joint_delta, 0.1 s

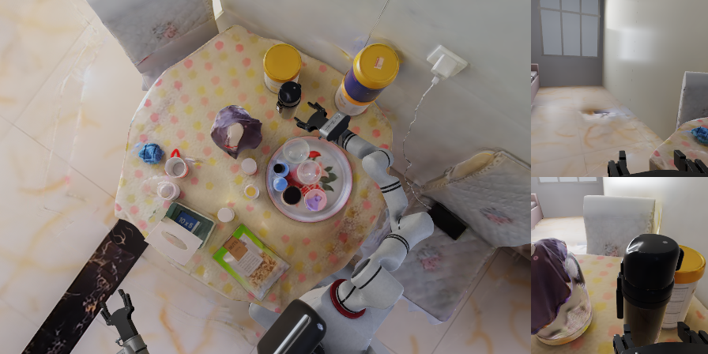R joints -8 87 -67 -80 -104 -44 144, 418 -539 166, 84 -6 -55, -6 -100 1, 62. L joints -11 -119 50 85 110 57 -120, 515 320 213, 92 -28 -28, -28 -96 5, 63. Camera 305 -203 1534, 6 -6 -100, -78 -63 -1

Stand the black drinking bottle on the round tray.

R541503492554505514475501
